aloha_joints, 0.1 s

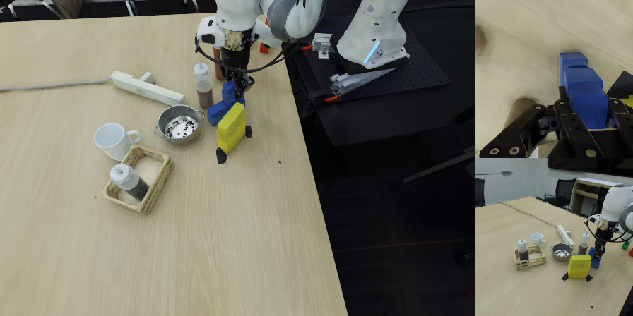R joints 27 16 -11 -145 14 163 -23, 450 109 83, 2 2 -100, -42 91 1, 32. Camera 548 592 621, -10 -44 -89, -98 21 1
[0.467, 0.286, -0.198, -2.531, 0.240, 2.838, -0.403, 0.36]

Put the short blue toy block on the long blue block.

[0.466, 0.301, -0.191, -2.535, 0.250, 2.859, -0.408, 0.00]
